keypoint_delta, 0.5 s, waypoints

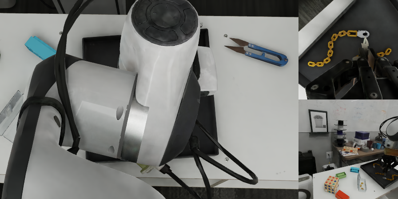R -30 815 159, -11 99 -10, -76 -2 65, 12. Camera 858, -2 98 22, 100 2 0

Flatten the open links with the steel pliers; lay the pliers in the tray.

R458492549508496487519497455
